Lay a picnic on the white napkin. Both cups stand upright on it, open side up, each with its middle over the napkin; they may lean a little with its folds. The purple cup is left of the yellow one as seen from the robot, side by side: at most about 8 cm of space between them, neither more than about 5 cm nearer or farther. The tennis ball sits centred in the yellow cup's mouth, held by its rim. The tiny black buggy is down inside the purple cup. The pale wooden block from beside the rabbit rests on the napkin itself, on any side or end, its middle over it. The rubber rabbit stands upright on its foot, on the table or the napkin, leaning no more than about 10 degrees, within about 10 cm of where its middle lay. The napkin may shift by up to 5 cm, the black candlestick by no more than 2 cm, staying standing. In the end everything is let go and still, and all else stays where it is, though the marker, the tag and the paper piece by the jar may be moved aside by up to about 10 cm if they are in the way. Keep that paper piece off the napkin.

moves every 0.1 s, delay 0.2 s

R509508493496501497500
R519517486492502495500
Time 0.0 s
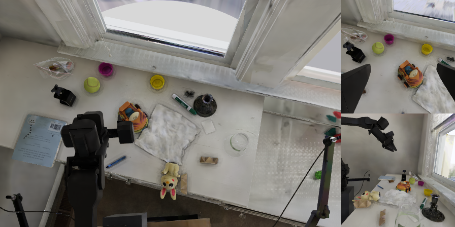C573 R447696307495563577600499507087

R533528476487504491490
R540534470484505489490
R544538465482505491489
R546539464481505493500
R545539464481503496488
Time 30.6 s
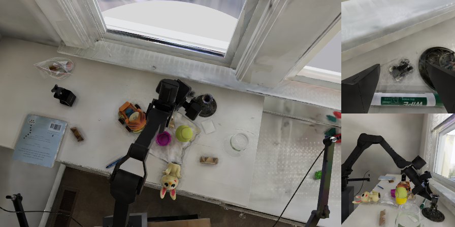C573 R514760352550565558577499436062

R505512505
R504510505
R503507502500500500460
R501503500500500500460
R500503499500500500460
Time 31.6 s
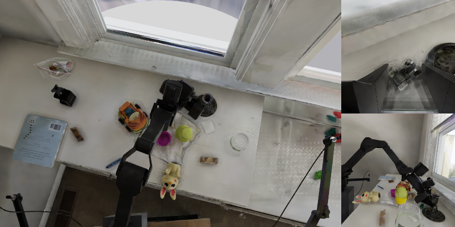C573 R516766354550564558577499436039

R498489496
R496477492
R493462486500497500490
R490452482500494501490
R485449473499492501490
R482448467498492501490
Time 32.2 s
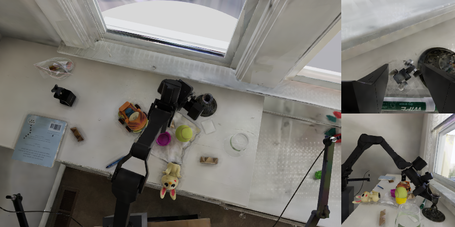C573 R514753349547565559579499439039

R475464456498492501490
R471477448498492501490
R468494444498491501490
R468502442498491501490
R471517446499492501490
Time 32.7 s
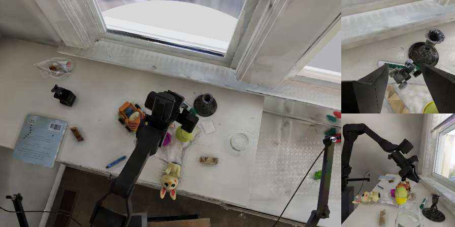C573 R501737327537568563587499450039

R472527450499492501490
R482533467499493501490
R491535484499494501490
R497527496500497500490
R499522499
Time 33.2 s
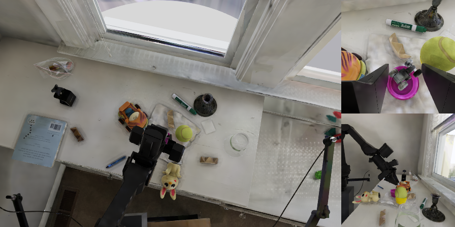C573 R490749307527570566592501462039

R500510500
R500502500
hold
hold
hold
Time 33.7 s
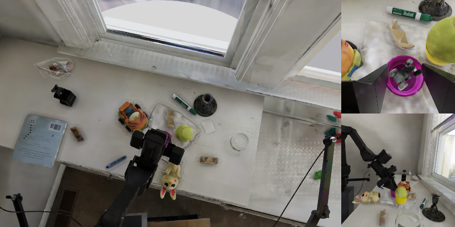C573 R489754307526570566593501463039

hold
R500500500500500500514
R500499501500500500513
R500499501500500500512
hold
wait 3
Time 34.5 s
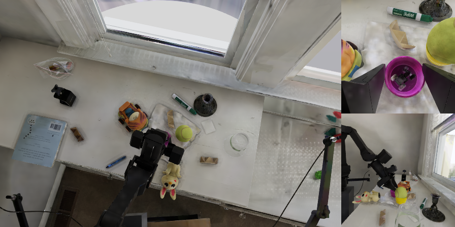C573 R489754307526570566593501463051

hold
R499491493
R498481486
R497478482503513512500
R497480482507526524500
R498485480510533531500
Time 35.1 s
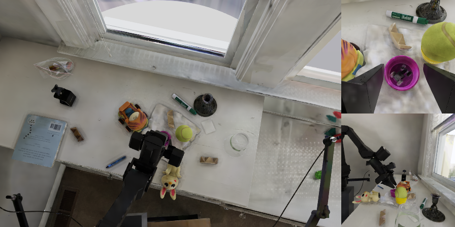C573 R489748303526570566591504459051

R501489477510534531500
R502495474509534531506
R501498473510534531506
R502501473510534531508
R503502474511535530500
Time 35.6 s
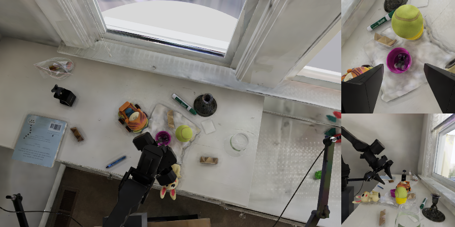C573 R489742292528574561536551422058

R502504474511535530507
R501505474511534530505
R502506474511535529507
R503507474511535529500
R502509475511535529507
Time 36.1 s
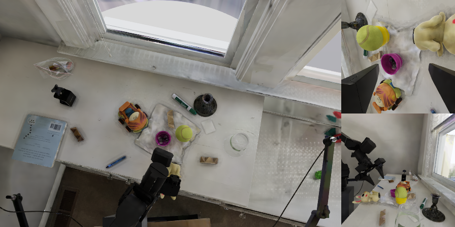C573 R491743279527576559459564436066

R502508475511535529500
R502510476511536528507
R503510476512536528500
R502510477512534526507
R501510478511533526500
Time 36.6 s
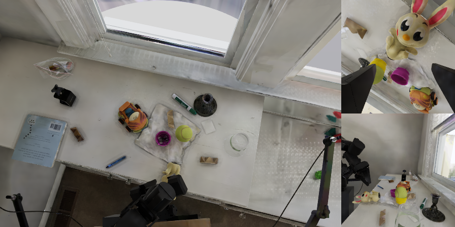C573 R493747266527578556408538492076

R500506487506519515500
R500502495502506505500
hold
hold
hold
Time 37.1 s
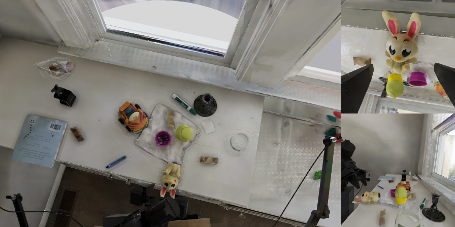C573 R493750260527578556404517522080

hold
R506511505500505501500
R512522510501508502500
R514528512501510502500
R512528512501510502500
R508524511501506501500
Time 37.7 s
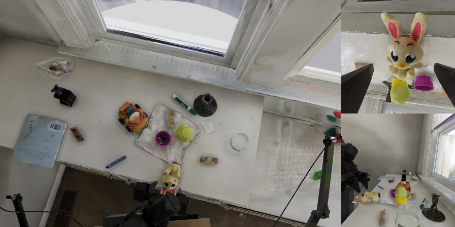C573 R497756263530578554406515530080

R506520508500503501500
R502511504500501500460
R501504501500501500460
R500501500500500500468
R501500499500500500483
